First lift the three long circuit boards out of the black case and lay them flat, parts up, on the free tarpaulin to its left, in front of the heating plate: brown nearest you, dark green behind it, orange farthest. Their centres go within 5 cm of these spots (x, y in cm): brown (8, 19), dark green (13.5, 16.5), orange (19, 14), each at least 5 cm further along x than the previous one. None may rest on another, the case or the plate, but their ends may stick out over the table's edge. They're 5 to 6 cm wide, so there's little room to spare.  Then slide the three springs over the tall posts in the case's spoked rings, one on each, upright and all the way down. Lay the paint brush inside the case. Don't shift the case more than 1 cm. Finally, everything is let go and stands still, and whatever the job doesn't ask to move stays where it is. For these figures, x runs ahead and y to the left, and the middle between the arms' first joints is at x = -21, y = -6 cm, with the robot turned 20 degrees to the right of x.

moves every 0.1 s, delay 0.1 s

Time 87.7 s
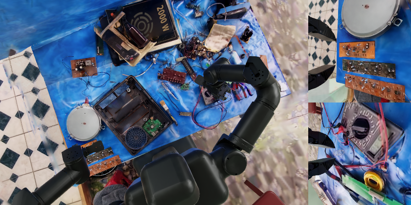C585 R598840289553584492546479586024e598722285 L397824206475596489539499408059e391706162

R500505500
R499504501
R499504501
R500504501
R501505501
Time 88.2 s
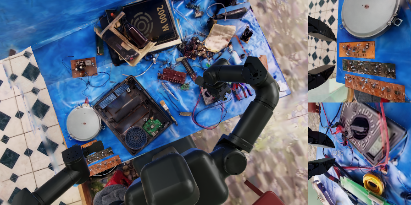C585 R598842288553584492546479586024e598723285 L397824206475596489539499408059e391706162

R500503501
R499503501
R500504501
R500505501
R500504501
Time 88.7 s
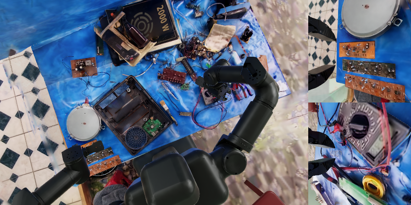C585 R599844288553584492546479586024e598723285 L397824206475596489539499408059e391706162

R500504501
R500504502
R499503501
R498503502
R499502502
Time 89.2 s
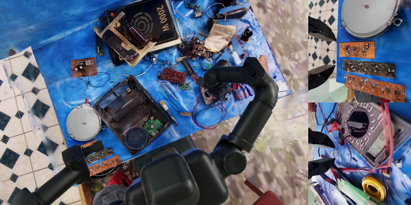C585 R600846288553584492546479586024e598724285 L397824206475596489539499408059e391706162

R499501502500499501487
R498500501500499501487
R498500500500500500490
R498500500500500500495
R498500501501500500495
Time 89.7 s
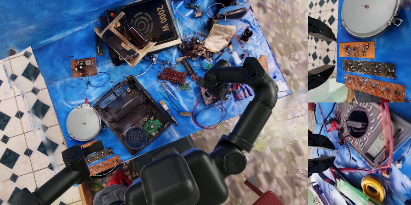C585 R600846288553584492545479587016e597725285 L397824206475596489539499408059e391706162

R499500501501500500495
R498500500500500501505
hold
hold
hold
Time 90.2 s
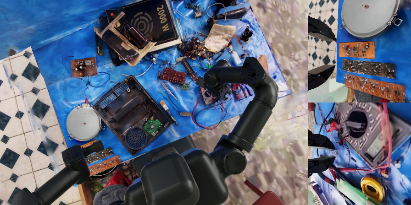C585 R600846288553585493545479587016e598723285 L397824206475596489539499408059e391706162

hold
R492489501
R485479503
R470472500500497504500
R460469495499495508500
R459476492499493512500
R463484494499493513500
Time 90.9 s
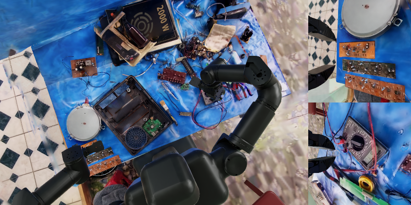C585 R587835287547588494543483589016e599719284 L397824206475596489539499408059e391706162

R471489493499494511500
R470490495499494511500
R467491493499493511500
R466490494499493511500
R466491493499494511500
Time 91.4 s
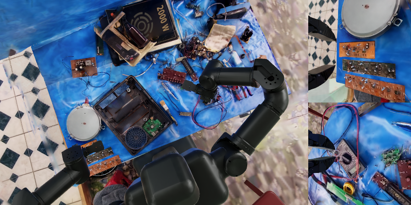C585 R569829283526596496534494594016e604716281 L397824206475596489539499408059e391706162

R465492493499494511500
R463493492499494511500
R476495495500496507500
R476496495500496507500
R469496494499495509500
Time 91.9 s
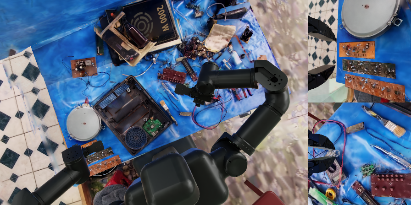C585 R555826280512599497527500596016e604715281 L397824206475596489539499408059e391706162

R463495492499494510500e491494505
R475497494499496506500e492495504
R477497494500496506500
R469497493499495508500
R464497490499494509500
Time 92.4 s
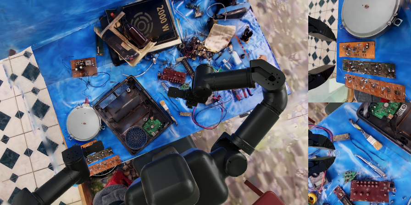C585 R538823276496600495518505598016e601714283 L397824206475596489539499408059e391706162

R476498494500496506500
R476499492499496506500
R469499492498496508500
R465498491498495509500
R476499493499496506500
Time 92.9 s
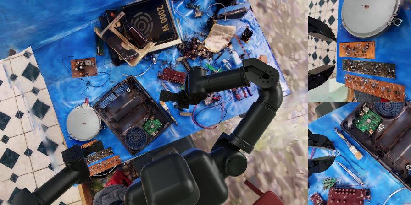C585 R522822273482598493509509599016e596714286 L397824206475596489539499408059e391706162

R476499493500496506500
R469500491499495508500
R464500490499495509500
R476500493499497506500
R476500494499496506500
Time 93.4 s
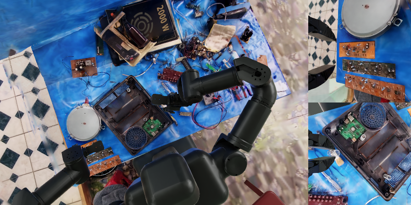C585 R509821269471595491501510599016e590715288 L397824206475596489539499408059e391706162

R469501494499495508500
R465500492499495509500
R477501494499497505500
R476502494499497506500
R468502493499495508500
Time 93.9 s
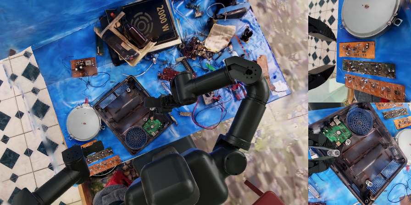C585 R493821266459590487492511599016e583718290 L397824206475596489539499408059e391706162

R465502491499495509500
R475502495499497506500
R477503494499496506500
R469502493499495509500
R465503491498495510500
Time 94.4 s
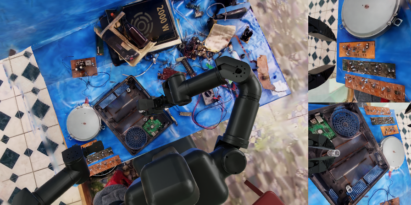C585 R477821262447583481481510598016e576723292 L397824206475596489539499408059e391706162

R477504495499497506500
R477504495499496507500
R469503493499494510500
R466505492499494510500
R479504495499497506500
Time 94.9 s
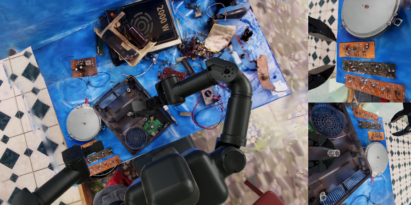C585 R463822259438574475472508596016e570728292 L397824206475596489539499408059e391706162

R478505495499496507500
R470506493499494511500
R472507493499495510500
R475508495499495509500
R475507495499495509500
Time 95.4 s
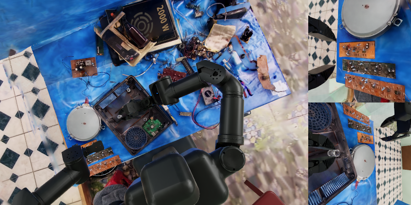C585 R450823256429562468462504592016e562737291 L397824206475596489539499408059e391706162

R478508495499496507500
R483508496499497505500
R490505498499498503500
R493506499499499502500
R492506499500499502500
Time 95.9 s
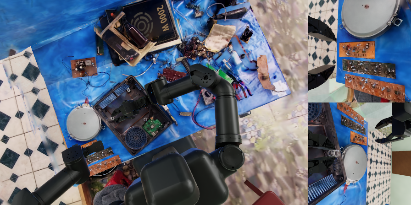C585 R440826254425554462456502590016e556744288 L397824206475596489539499408059e391706162

R492507497500499502500
R494505498
R496505498500499501500
R495504499
R496504498500499501500
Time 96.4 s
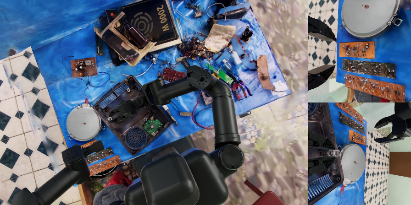C585 R437828253424552461455500589016e553747287 L397824206475596489539499408059e391706162

R496504498500499502500
R496505498
R498504499
hold
hold
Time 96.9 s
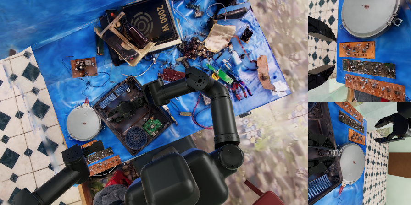C585 R436829253423551461454499589016e552749286 L397824206475596489539499408059e391706162

hold
R500501497
R500502496
R501502496
R501504498
R501505499
R501506499
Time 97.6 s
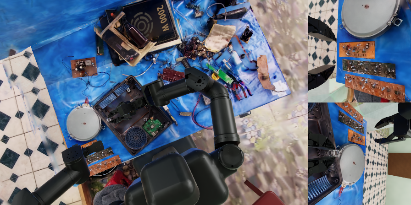C585 R436830252423550461454499589016e551750286 L397824206475596489539499408059e391706162

R501506499
R501506499
R501505500
R501505500
R501505499
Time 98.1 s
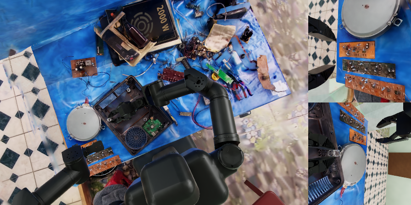C585 R436832252423550461454499589016e551751285 L397824206475596489539499408059e391706162

R501505499
R501505499
R501504500
R501504499
R501505499
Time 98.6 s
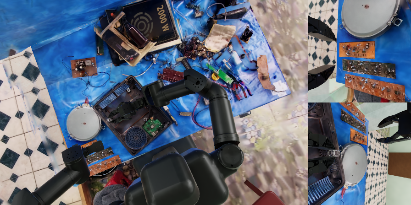C585 R436834252423550461454499589016e551752284 L397824206475596489539499408059e391706162

R501505499
R501505500
R501504500
R501505499
R501505499
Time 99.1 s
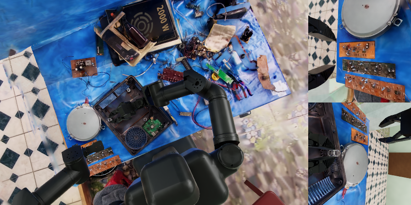C585 R436835252423550461454499589016e550753284 L397824206475596489539499408059e391706162

R501506499
R501506500
R501507499
R501507499
R501505499
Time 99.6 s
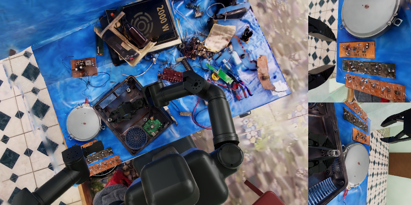C585 R436838252423550461454499589016e549755283 L397824206475596489539499408059e391706162

R501505500
R501506500
R501507499
R501506499
R501506499
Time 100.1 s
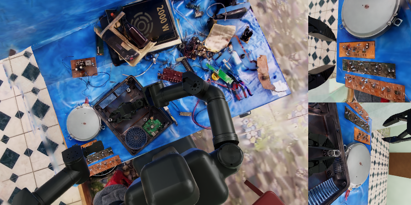C585 R436840252423550461454499589016e549756282 L397824206475596489539499408059e391706162

R501507500e502508496
R501505500e503507497
R501502501500501500514
R501501501500500500508
R501501500500500500505
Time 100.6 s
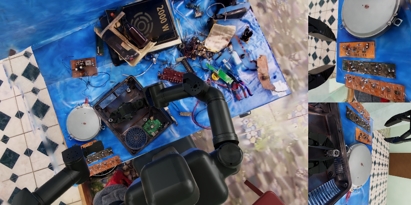C585 R436841251423550461454499589021e550758281 L397824206475596489539499408059e391706162

hold
hold
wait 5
R508492504
R516484508
R523476510503497500500
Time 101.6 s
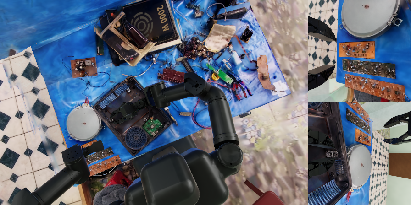C585 R438840252423550460454500589024e552757282 L397824206475596489539499408059e391706162

R527471505505494500500
R526475503509490501500
R525481501512487502500
R527486501512486502500
R529487503512486502500
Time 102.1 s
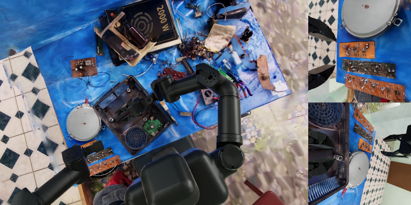C585 R451829254428554456441486580024e563744289 L397824206475596489539499408059e391706162

R531488504512486502500
R533488503512486502500
R534491503512487501500
R535492502512487501500
R522494501507492501500
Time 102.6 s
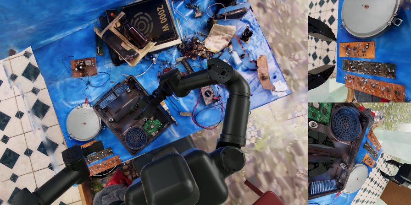C585 R468823256438562452424468557024e572734291 L397824206475596489539499408059e391706162

R523496502507492501500
R531496502510489502500
R524497503507493501500
R523497502506492501500
R531497502510488501500
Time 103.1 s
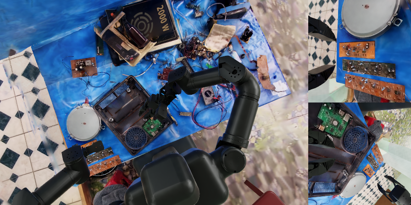C585 R481821257443567452418459539024e581728291 L397824206475596489539499408059e391706162

R524498504507493500500
R523498502507492501500e519496494
R532500502510488502500e523495492
R523498503507493501500
R523499503507492501500
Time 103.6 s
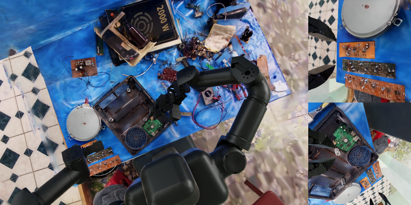C585 R495821258450573453414452517024e590725288 L397824206475596489539499408059e391706162

R531501503510488502500
R522501503507493501500
R521501502507493501500
R529503503511488501500
R534504503512487501500
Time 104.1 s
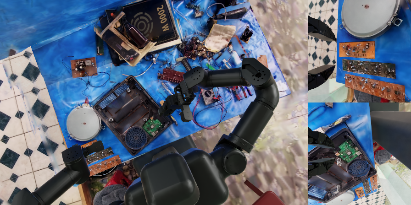C585 R510822260457580458414449491024e599722284 L397824206475596489539499408059e391706162

R532503503512487502500
R529505503512487502500
R525506502511487503500
R524508501511488503500
R526511502511488502500
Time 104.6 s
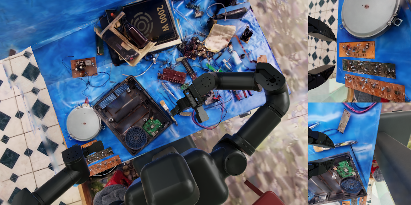C585 R524826261462586465422450462024e608721279 L397824206475596489539499408059e391706162

R513516498506493501500
R501519496502497500500
R498519494501498500500
R499516497
R498513497
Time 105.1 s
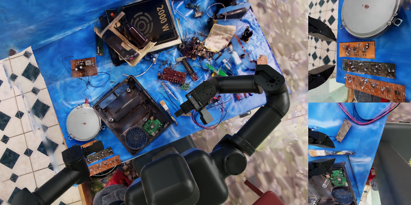C585 R527834260464588469427452451024e608723279 L397824206475596489539499408059e391706162

R497510498
R498508498
R498507500
R498507500
R498506500
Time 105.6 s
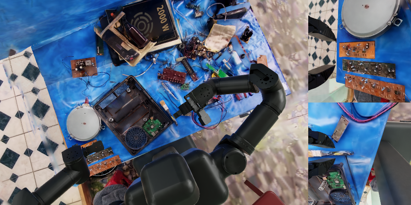C585 R526837258464588469427452451024e605724280 L397824206475596489539499408059e391706162

R499505500
R498505500
R498505501
R499503501
R500501502
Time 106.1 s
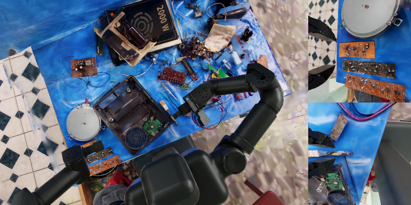C585 R525840258464588469427453451024e603725282 L397824206475596489539499408059e391706162

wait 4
R499502501
R498504499
R498505497
R499504497
R499504498
